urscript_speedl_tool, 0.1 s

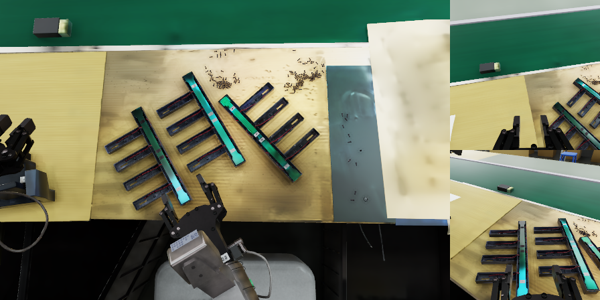R -100 537 34, -46 35 82, 87 1 49, 57. L -310 412 115, 15 56 81, 99 -2 -17, 28. Camera 612, -6 98 19, 100 6 0

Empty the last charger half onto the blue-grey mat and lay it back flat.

speedl(in_tool([0.141, 0.084, -0.073, -0.03, 0.00, 0.02]), a=5) # right
rq_move(36) # right
speedl(in_tool([0.000, 0.000, 0.000, 0.00, 0.00, 0.00]), a=5) # left
rq_move(149) # left
